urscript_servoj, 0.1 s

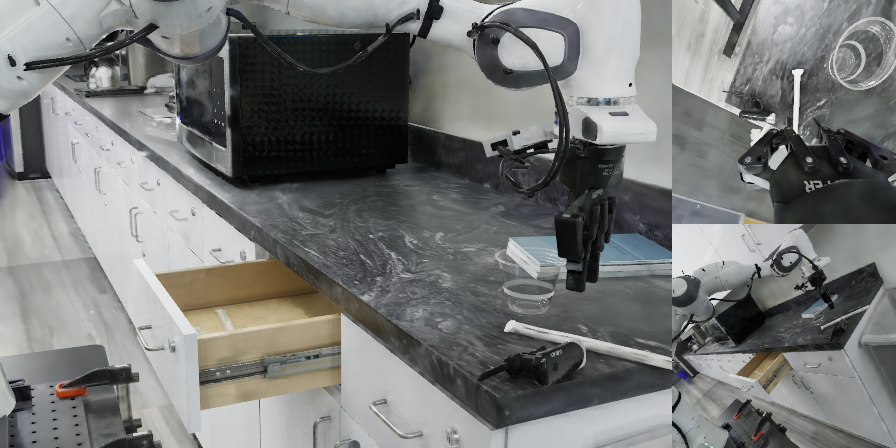R joints 9 52 -42 -69 33 110 25, 719 -221 90, 0 0 -100, 85 53 0, 38. Camera 101 -1004 399, 35 90 -25, 93 -36 0
servoj([0.1579, 0.9078, -0.7246, -1.2063, 0.5794, 1.9174, 0.4311])
rq_move(143)

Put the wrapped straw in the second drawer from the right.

servoj([0.1403, 0.9497, -0.7010, -1.2052, 0.5928, 1.9608, 0.4099])
rq_move(157)
